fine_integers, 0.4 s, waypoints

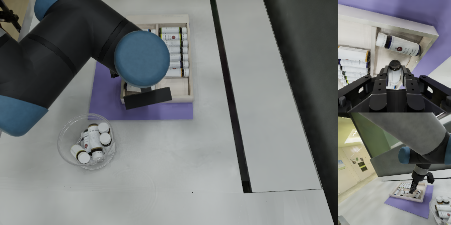R 584 -62 57, -11 57 -81, -98 -18 0, 22. Camera 636 -449 566, 3 45 -89, 100 -6 0
58403,-6197,5734,-20475,17092,6597,2158

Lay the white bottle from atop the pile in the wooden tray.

58259,-6348,4000,-20347,17210,6591,0
